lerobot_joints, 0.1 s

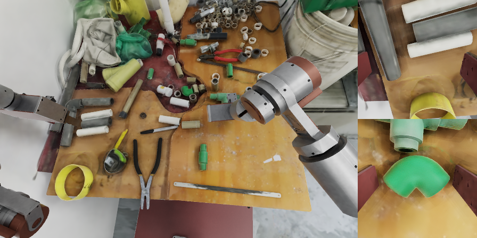R joints 150 -88 -139 -65 34 90 32, 584 -112 18, 34 6 -94, 18 -98 0, 73. L joints -116 -88 105 -109 -11 132 -19, 479 415 106, 4 -1 -100, -3 -100 1, 84. Camera 348 -58 589, 32 18 -93, 13 -98 -15
{"right_j1.pos": 150.5, "right_j2.pos": -87.6, "right_j3.pos": -139.3, "right_j4.pos": -64.6, "right_j5.pos": 33.5, "right_j6.pos": 89.9, "right_j7.pos": 32.4, "right_grip.pos": 87, "left_j1.pos": -116.2, "left_j2.pos": -88.2, "left_j3.pos": 104.8, "left_j4.pos": -109.2, "left_j5.pos": -11.0, "left_j6.pos": 131.6, "left_j7.pos": -18.7, "left_grip.pos": 100}

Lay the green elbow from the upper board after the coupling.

{"right_j1.pos": 150.5, "right_j2.pos": -87.6, "right_j3.pos": -139.2, "right_j4.pos": -65.0, "right_j5.pos": 33.3, "right_j6.pos": 90.0, "right_j7.pos": 32.7, "right_grip.pos": 86, "left_j1.pos": -116.2, "left_j2.pos": -88.2, "left_j3.pos": 104.8, "left_j4.pos": -109.2, "left_j5.pos": -11.0, "left_j6.pos": 131.6, "left_j7.pos": -18.7, "left_grip.pos": 100}
